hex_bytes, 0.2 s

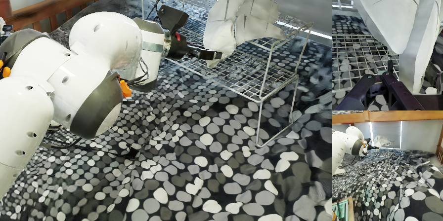R 143 577 1104, 88 34 34, 42 -19 -89, 52. Camera 898, 0 58 81, 100 0 0

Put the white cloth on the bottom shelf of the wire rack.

8DB84577183781C878DDE
